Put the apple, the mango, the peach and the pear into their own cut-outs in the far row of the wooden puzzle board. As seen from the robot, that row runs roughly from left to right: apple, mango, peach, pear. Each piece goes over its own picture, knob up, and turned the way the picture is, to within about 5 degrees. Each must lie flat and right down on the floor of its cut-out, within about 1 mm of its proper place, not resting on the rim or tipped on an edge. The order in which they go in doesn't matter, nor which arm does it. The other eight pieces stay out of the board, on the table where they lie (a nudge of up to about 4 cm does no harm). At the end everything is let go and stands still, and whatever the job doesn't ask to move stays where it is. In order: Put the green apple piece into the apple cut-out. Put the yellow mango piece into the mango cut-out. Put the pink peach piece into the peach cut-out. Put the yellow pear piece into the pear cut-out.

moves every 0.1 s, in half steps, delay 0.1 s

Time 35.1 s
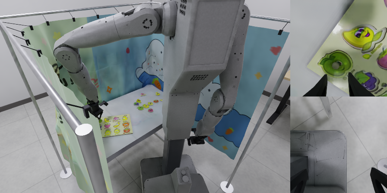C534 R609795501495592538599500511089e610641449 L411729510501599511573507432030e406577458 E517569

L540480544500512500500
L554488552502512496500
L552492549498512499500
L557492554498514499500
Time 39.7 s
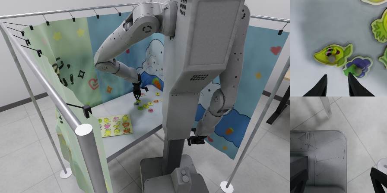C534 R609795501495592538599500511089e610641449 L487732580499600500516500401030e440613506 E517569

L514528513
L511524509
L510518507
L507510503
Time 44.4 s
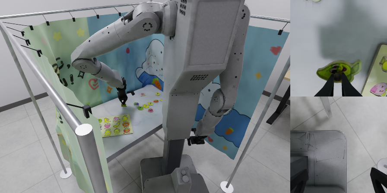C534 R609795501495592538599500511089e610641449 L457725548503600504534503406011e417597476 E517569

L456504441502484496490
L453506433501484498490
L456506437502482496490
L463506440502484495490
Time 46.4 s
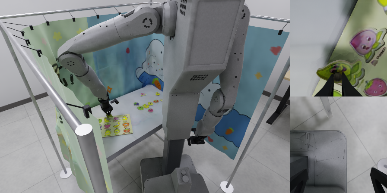C534 R609795501495592538599500511089e610641449 L431730521506599512558506419011e410585458 E517569

L507504494
L504502495
L504502495
L502502495
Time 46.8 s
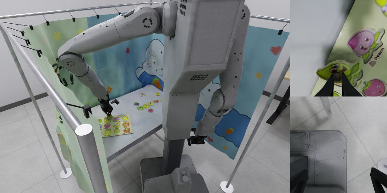C534 R609795501495592538599500511089e610641449 L431730520506599511558506419011e410585458 E517569

hold
hold
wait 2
L494504493
L490508487
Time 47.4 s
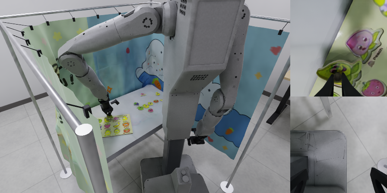C534 R609795501495592538599500511089e610641449 L431731519507599511558505419011e410585457 E517569

L488510484
L491508485
L494504493
L493502497
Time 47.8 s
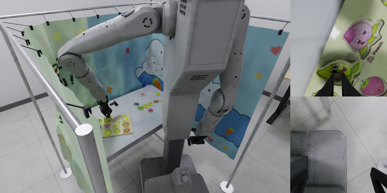C534 R609795501495592538599500511089e610641449 L430733517507599511558505419011e410585457 E517569

L492504494
L489506491
L493506490
L498502495
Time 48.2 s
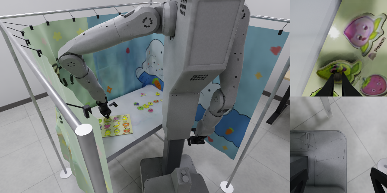C534 R609795501495592538599500511089e610641449 L428734515507599511558505419011e410586457 E517569

hold
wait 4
L496500498500500500509
L493502497
L488502493
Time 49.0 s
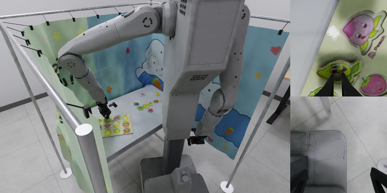C534 R609795501495592538599500511089e610641449 L428734515507599511558505419011e411586456 E517569

L486500487
L489500486
L489500486
L491502491
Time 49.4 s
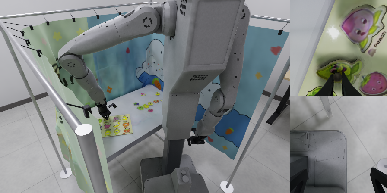C534 R609795501495592538599500511089e610641449 L427735514507599511558505419012e411586456 E517569

L495504496
L497506497
L495506496
L497506497
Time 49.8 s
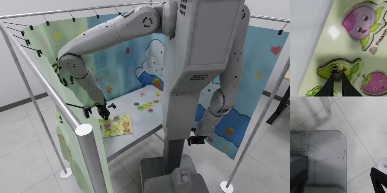C534 R609795501495592538599500511089e610641449 L426736513507599512558505419012e411586456 E517569

L497506497
L500504500
L502502505
L498496504500500500514
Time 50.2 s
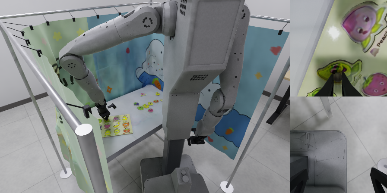C534 R609795501495592538599500511089e610641449 L426736514507599512558505419012e411587456 E517569

L496490498500500500505
L495484498499498502505
L494480499
L496468500499500502513
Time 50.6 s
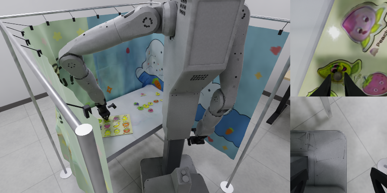C534 R609795501495592538599500511089e610641449 L426736514507599512558506419019e411586456 E517569

L496460498500500500513
L495470498500500500508
L490486498
L494496499
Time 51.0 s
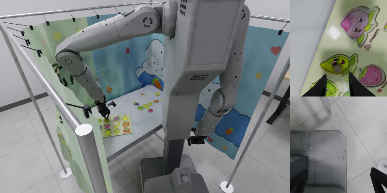C534 R609795501495592538599500511089e610641449 L426730513507599512557506418032e409582455 E517569

L496498498
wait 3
L503482503
L505466509497500501500
L520466533497504501500
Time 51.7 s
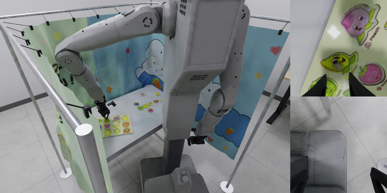C534 R609795501495592538599500511089e610641449 L426729513507599511558505419032e408581456 E517569

L530474555
L528486550
L541488560503504499500
L542492558499506502500
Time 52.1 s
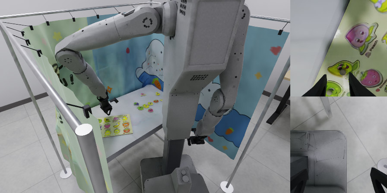C534 R609795501495592538599500511089e610641449 L430726519506599509557504418032e408581457 E517569

L542492562499506502500
L551492568501506498500
L550492570500506500500
L543492567
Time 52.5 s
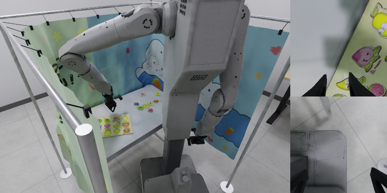C534 R609795501495592538599500511089e610641449 L438725529505600507554503416032e410586461 E517569

L545492570500504500500
L544494568499506502500
L541494566
L544492568500504500500
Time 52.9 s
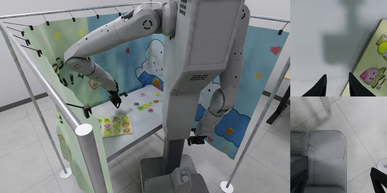C534 R609795501495592538599500511089e610641449 L447724541505600506551503414032e414593467 E517569

L543494565498504499500
L539494565501504503500e527536532
L542492569502504501500e528536534
L545494566500506500500
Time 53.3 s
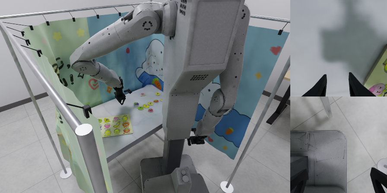C534 R609795501495592538599500511089e610641449 L454723553504600506549503413032e418599474 E517569

L541498555
L542492569501504503500
L542492573499504502500
L540490572
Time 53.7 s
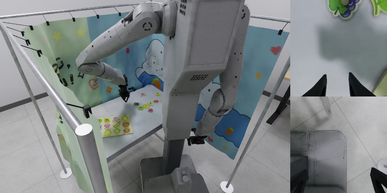C534 R609795501495592538599500511089e610641449 L462724562503600503546501411032e423605481 E517569

L545490570502504501500
L543492567499506502500
L541494562499506502500
L543490571
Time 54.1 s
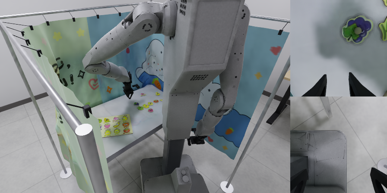C534 R609795501495592538599500511089e610641449 L470724573503600502543501410032e429609490 E517569

L545492572501504503500
L541494566501506503500
L545492566499506502500
L544490568
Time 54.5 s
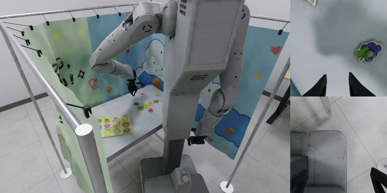C534 R609795501495592538599500511089e610641449 L478723585502600502541501409032e437612500 E517569

L540490568501504503500
L544490568501506503500
L543494565
L542496562500504500500e555512548
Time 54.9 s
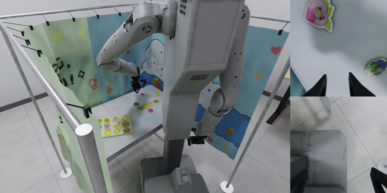C534 R609795501495592538599500511089e610641449 L485723596500600500539500408032e445614510 E517569

L530492542
L524500530
L516506527499504502500
L516506529
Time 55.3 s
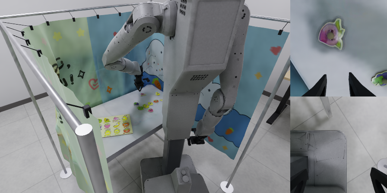C534 R609795501495592538599500511089e610641449 L491724603500600500537500407032e452616516 E517569

L524500530
L519496521
L511500514
L505506509
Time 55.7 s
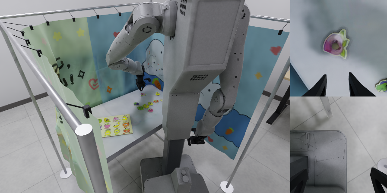C534 R609795501495592538599500511089e610641449 L495725606500600500536500407032e457617520 E517569

L501510507
L503510508
L509510509
L508506506
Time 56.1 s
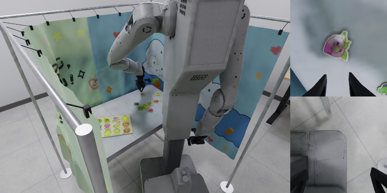C534 R609795501495592538599500511089e610641449 L494728607500600499536499407032e459618521 E517569

L503500503
L500498504
L498496505
L498496504
L498496504
hold
L505506504
L509514509
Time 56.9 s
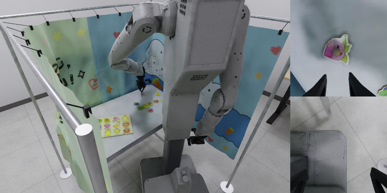C534 R609795501495592538599500511089e610641449 L495728608500600500536500407032e461618521 E517569

L516522509
L522524510
L521526507
L519528506
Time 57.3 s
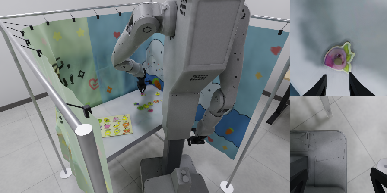C534 R609795501495592538599500511089e610641449 L497733609500600500536500407032e466620523 E517569

L515522506
L513514506
L508506506
L504502506
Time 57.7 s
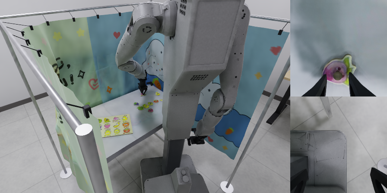C534 R609795501495592538599500511089e610641449 L500738610500600500536500407032e472621525 E517569

L500498504502500501468
L500496504502500501468
L499496502500500500481
L499498502500500500489
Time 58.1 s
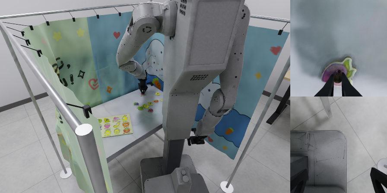C534 R609795501495592538599500511089e610641449 L500738610500600500536500407011e473621525 E517569

L499498502500498500489
L501496503500500500489
L500492500
L498488499
L496480500
L492474499
L489464500
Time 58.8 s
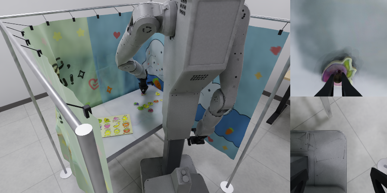C534 R609795501495592538599500511089e610641449 L501736610500600500535500406011e471621525 E517569

L490456502
L492468503
L492486503
L496496500
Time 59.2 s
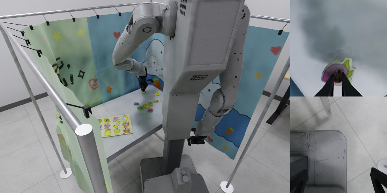C534 R609795501495592538599500511089e610641449 L500730611500600501535501406011e466619524 E517569

L495500496
L497500497
L497500497
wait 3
L496482494
L493466490
L477470468501502498490
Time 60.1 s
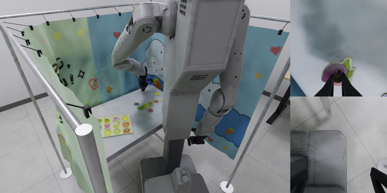C534 R609795501495592538599500511089e610641449 L500728610500600500536500407011e464619523 E517569

L463482446503504499490
L462492453
L459506438498502499490
L465504435
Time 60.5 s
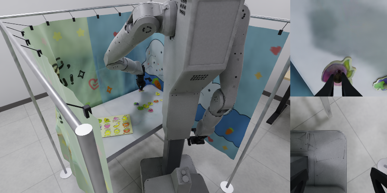C534 R609795501495592538599500511089e610641449 L494723604500600502534502406011e453616517 E517569

L474498436502504496490
L462502433
L458502431501502498490
L463502436502504496490
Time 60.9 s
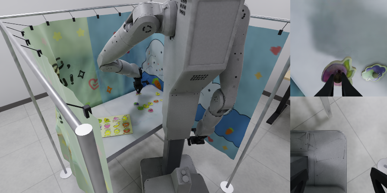C534 R609795501495592538599500511089e610641449 L488724592501600502532502405011e444615507 E517569

L464502434e458490438
L463502431502502496490e460490437
L467504431501504498490
L463506429501504498490
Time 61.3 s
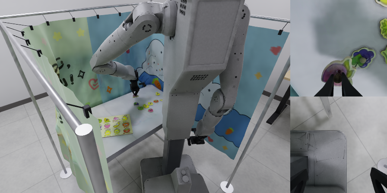C534 R609795501495592538599500511089e610641449 L481724580503600504530503405011e436613496 E517569

L465502430502504496490
L466502433
L462502433499504497490
L464500434
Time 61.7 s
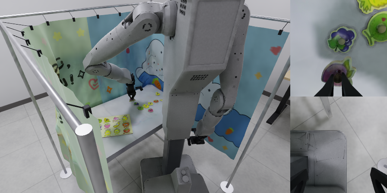C534 R609795501495592538599500511089e610641449 L475725567504600504527503404011e428609487 E517569

L467500437502504496490
L466502434
L463502429502502496490
L468500433502504496490
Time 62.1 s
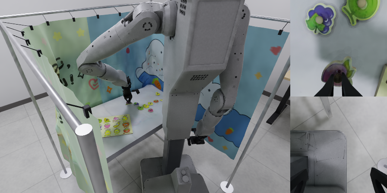C534 R609795501495592538599500511089e610641449 L468725556506600505525504403011e423604479 E517569

L464502432
L463502431499504497490
L467502435
L464504434501502498490e483472455
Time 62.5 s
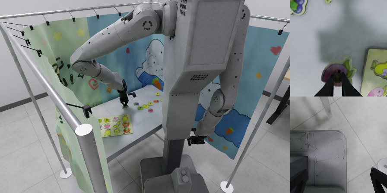C534 R609795501495592538599500511089e610641449 L461726544508600506523504403011e417598471 E517569

L467506435502502496490e484472456
L472508429500504496490
L481506450
L484506467
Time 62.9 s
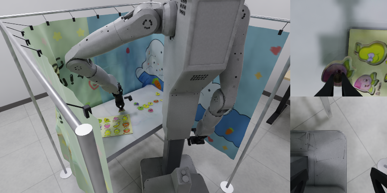C534 R609795501495592538599500511089e610641449 L455727532509599506521504402011e414594464 E517569

L488508477503502497490
L489510475
L488508473
L486506478
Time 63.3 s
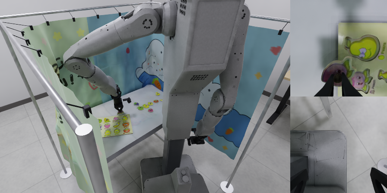C534 R609795501495592538599500511089e610641449 L453728529511599508520505402011e413592462 E517569

L492506483
L493508486
L493508486
L494508484
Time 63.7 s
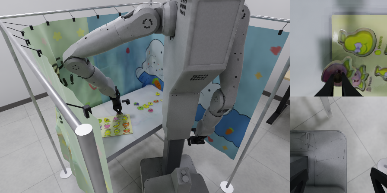C534 R609795501495592538599500511089e610641449 L451730526510599507520505402011e413591461 E517569

L495508487
L496506489
L498502495
L502500496
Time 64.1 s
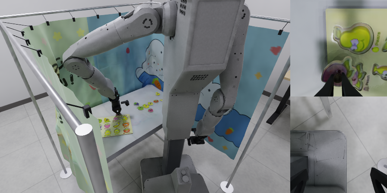C534 R609795501495592538599500511089e610641449 L450731524510599507520505402011e413591460 E517569

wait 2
L498504490
L493508482
L490510478498500499490
L491508481
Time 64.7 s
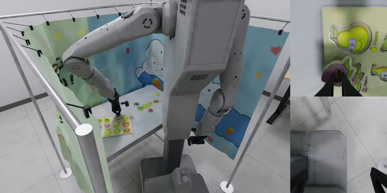C534 R609795501495592538599500511089e610641449 L449732522511599508520505402011e413591460 E517569

L494504489
L495504491
L496506489
L495508487
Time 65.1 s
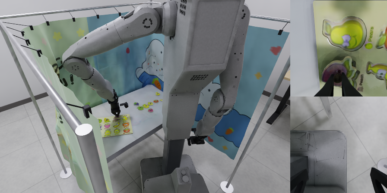C534 R609795501495592538599500511089e610641449 L448734520511599507520505402011e413591459 E517569

L499506488
L501502494
hold
hold
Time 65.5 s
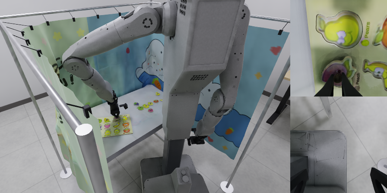C534 R609795501495592538599500511089e610641449 L447735518511599507520505402011e413591459 E517569

hold
L496502498499502497509
L493504497
L485504495
L485500495499500502500
L485498495
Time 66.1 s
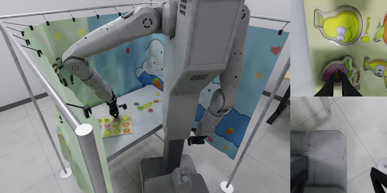C534 R609795501495592538599500511089e610641449 L446735518512599507519504402012e413591459 E517569

L488500493
L492504494
L495508498
L496510498
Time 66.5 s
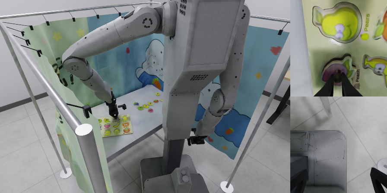C534 R609795501495592538599500511089e610641449 L445736517512599507519504402012e413591459 E517569

L496510500
L498506499
L498504499
L501502498
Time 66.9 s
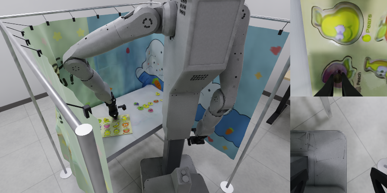C534 R609795501495592538599500511089e610641449 L445737518512599507519504402012e414592459 E517569

L506502501
L502496501499500502514
L499490502499500502505
L498484504500500500505
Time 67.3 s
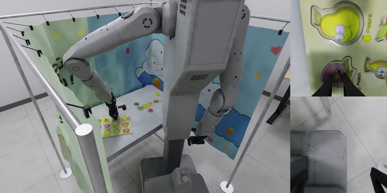C534 R609795501495592538599500511089e610641449 L445737517512599506520504402018e414592459 E517569

L498480504
L496470500500500500513
L496460498499500502512
L497470501499500502507
